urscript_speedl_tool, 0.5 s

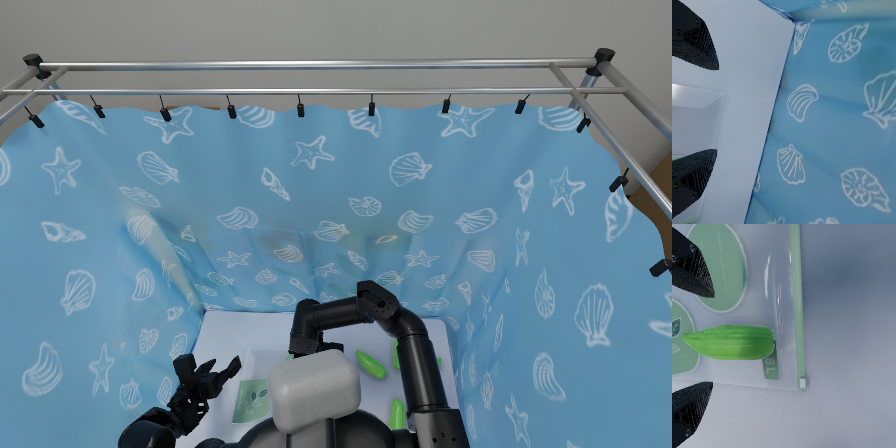R -169 1223 305, -18 93 -33, -2 -34 -94, 83. L -397 1110 359, 11 62 77, 97 -23 5, 79. Camera 1313, -2 77 64, 100 3 0

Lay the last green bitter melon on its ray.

speedl(in_tool([-0.009, -0.001, 0.021, 0.00, -0.01, 0.03]), a=5) # right
rq_move(22) # right
speedl(in_tool([0.000, 0.000, 0.000, 0.00, 0.00, 0.00]), a=5) # left
rq_move(34) # left
